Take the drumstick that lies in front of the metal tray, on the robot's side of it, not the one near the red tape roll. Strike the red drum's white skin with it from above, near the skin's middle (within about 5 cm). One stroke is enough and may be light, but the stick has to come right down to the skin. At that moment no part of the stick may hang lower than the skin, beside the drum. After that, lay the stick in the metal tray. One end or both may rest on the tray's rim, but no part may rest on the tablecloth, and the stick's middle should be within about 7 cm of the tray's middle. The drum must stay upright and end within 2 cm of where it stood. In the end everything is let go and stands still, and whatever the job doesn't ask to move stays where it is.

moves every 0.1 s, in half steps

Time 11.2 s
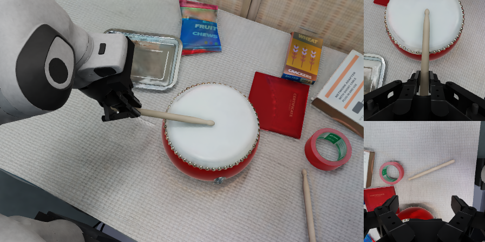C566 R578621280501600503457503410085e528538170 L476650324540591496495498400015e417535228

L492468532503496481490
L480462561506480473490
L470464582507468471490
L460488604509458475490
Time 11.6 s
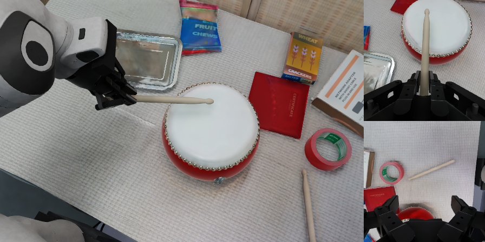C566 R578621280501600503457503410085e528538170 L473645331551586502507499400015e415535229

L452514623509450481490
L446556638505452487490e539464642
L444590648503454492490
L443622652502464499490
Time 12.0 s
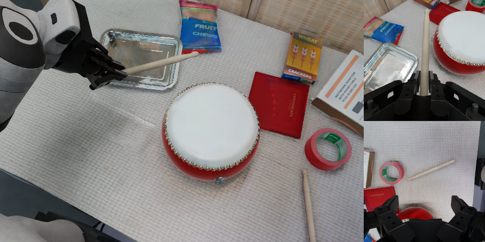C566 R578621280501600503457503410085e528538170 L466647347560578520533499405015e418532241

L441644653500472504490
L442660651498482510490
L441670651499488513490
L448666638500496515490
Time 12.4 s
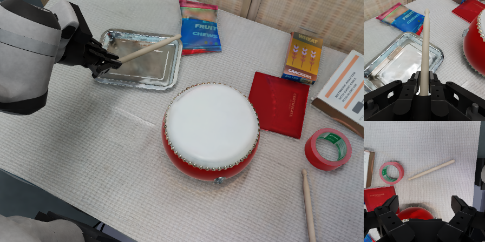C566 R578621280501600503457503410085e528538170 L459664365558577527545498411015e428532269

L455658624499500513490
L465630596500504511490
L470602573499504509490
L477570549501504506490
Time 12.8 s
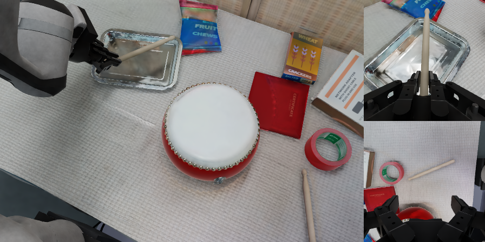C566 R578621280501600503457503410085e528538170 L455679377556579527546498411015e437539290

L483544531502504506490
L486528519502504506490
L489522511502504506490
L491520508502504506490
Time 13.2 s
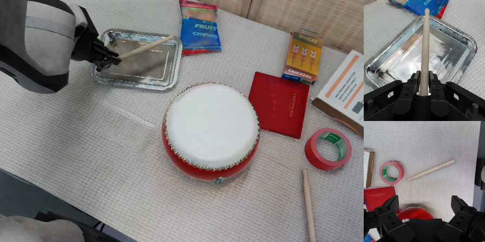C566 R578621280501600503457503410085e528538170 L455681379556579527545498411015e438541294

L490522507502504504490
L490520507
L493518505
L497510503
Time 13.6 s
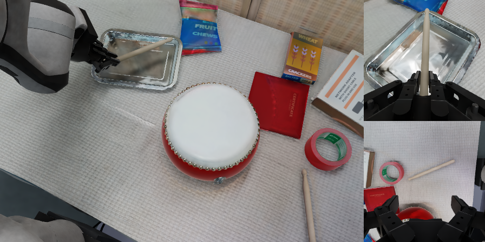C566 R578621280501600503457503410085e528538170 L453684380555579526544499410015e439542296

L501504502
hold
L502496499
L502496499
L501496497
L501496497
L501496497
L501496497
L501496497
L501496497
L501496497
L501496497
L501496497
L501496497
L501496497
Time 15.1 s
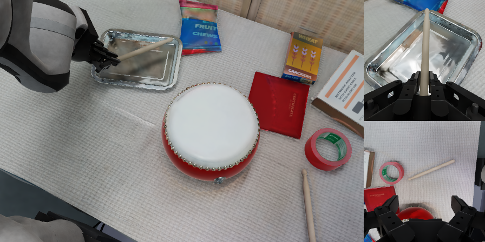C566 R578621280501600503457503410085e528538170 L453684381555579526544500410015e439542296

L500498496
L500500496
L500500496
hold
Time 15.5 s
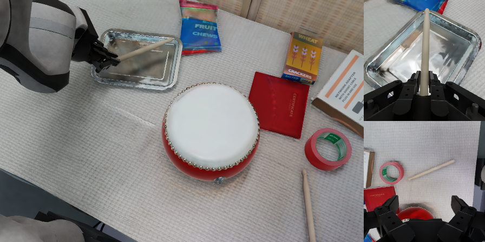C566 R578621280501600503457503410085e528538170 L453684380555579526544500410015e439542296

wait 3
L501504502
L501510502
L501522502502500499490
L501534502
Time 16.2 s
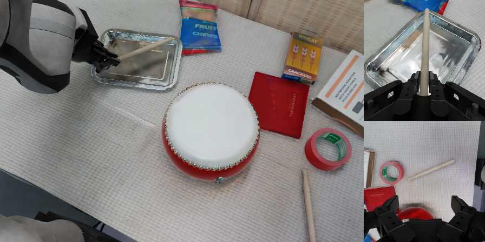C566 R578621280501600503457503410085e528538170 L454684380555579527545499411015e439542296

L500546500
L498556501
L499552503
L499546507
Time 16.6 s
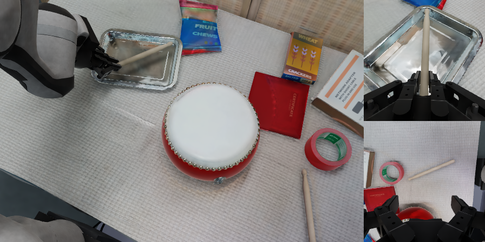C566 R578621280501600503457503410085e528538170 L454688378555579527545499411015e440544298

L499534513
L501526517
L501522517502502499525
L500520515502502499525
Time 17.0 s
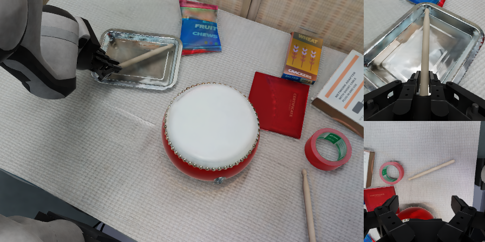C566 R578621280501600503457503410085e528538170 L454690378555579527545499411019e441545300

L499520513502502499530
L497520514503502501522
L496506510501502502524
L494488507500502500515
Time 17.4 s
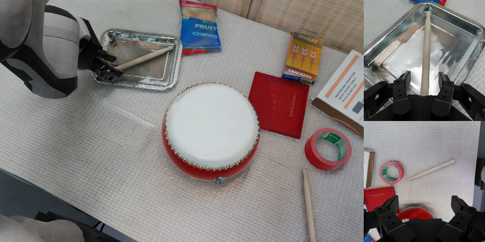C566 R578621280501600503457503410085e528538170 L454691380555578528545500411052e441546301

L475448491500502500517
L454412478500502500510
L432388462498500501518
L416372445497498499511
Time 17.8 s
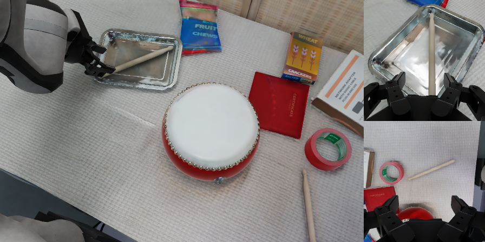C566 R578621280501600503457503410085e528538170 L447684380554579527543502410070e437542296

L429390441498496496519
L449412441498496494511
L479444450496498495510
L498468460494500496500
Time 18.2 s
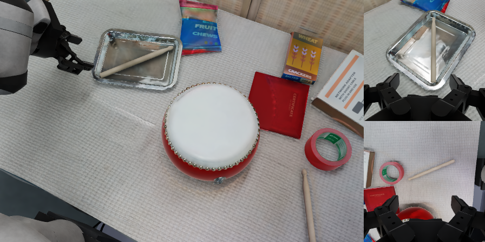C566 R578621280501600503457503410085e528538170 L437672376555578529544503410085e430536285

L508484468495500498500
L509490475495500498500
L508492477
L507490480
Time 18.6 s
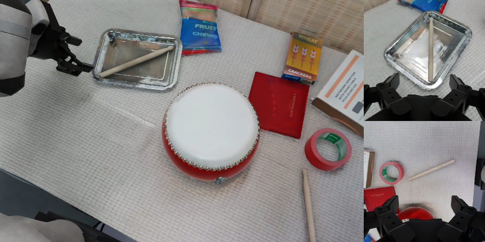C566 R578621280501600503457503410085e528538170 L438672374555578528544501410085e429535284

L506488482
L505488487
L503492492
L499496498
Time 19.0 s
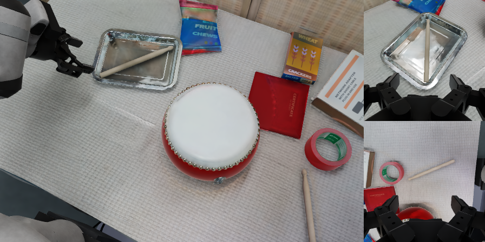C566 R578621280501600503457503410085e528538170 L439670372556578527544500410085e428534281

hold
L496504502
L496504502
L497504503
L497504503
L497504503
L499504503
L499504503
L499504503
L497504503
L497504503
L497504503
L497504503
L497504503
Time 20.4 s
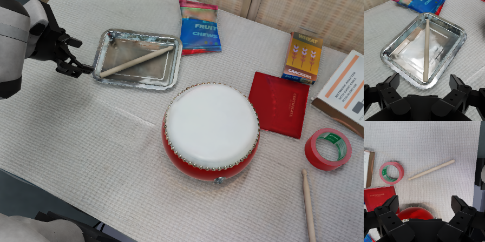C566 R578621280501600503457503410085e528538170 L439670372556578527544500410085e428534281

L497502503
L498502505
L499500503
hold
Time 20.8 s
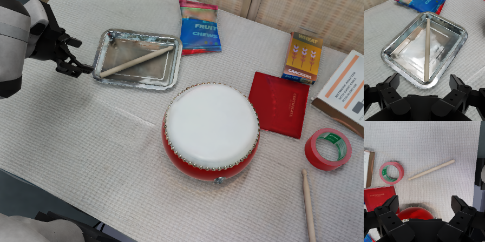C566 R578621280501600503457503410085e528538170 L438671372556579527544500410085e428534281

hold
hold
hold
hold
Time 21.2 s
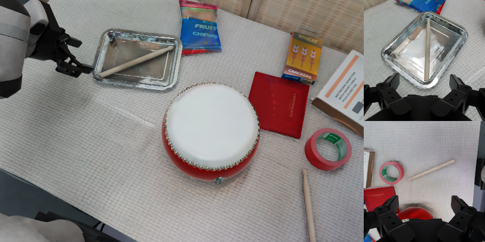C566 R578621280501600503457503410085e528538170 L438671373555579527544500410085e429534281

hold
hold
hold
hold
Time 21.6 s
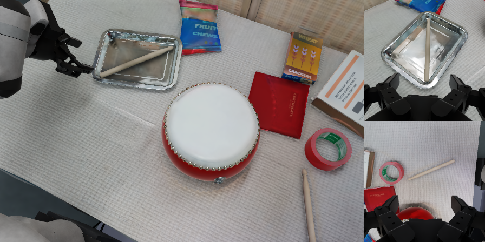C566 R578621280501600503457503410085e528538170 L438671373555579527544500410085e429534281

hold
hold
hold
hold
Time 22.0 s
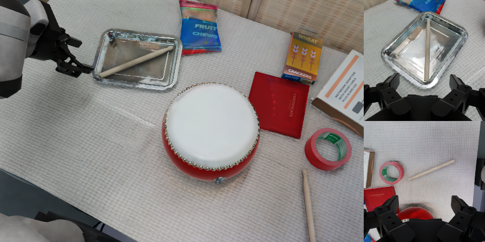C566 R578621280501600503457503410085e528538170 L438671373555579527544500410085e429534281

done
